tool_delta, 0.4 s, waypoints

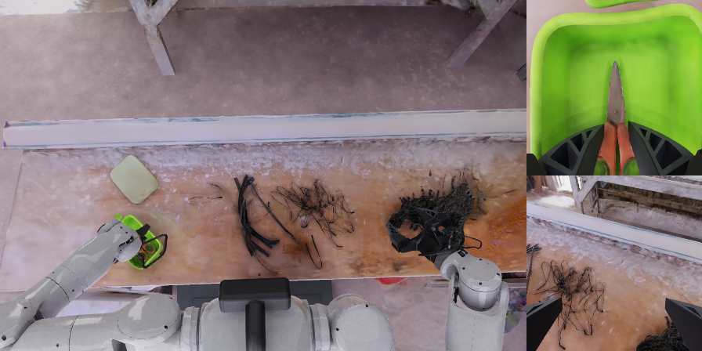R 395 990 226, -33 59 73, 91 -1 41, 89. L -406 1249 199, -13 98 12, 65 0 76, 31. Camera 1271, 1 94 33, 100 -1 0

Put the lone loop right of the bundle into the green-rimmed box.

L500498492501499500498
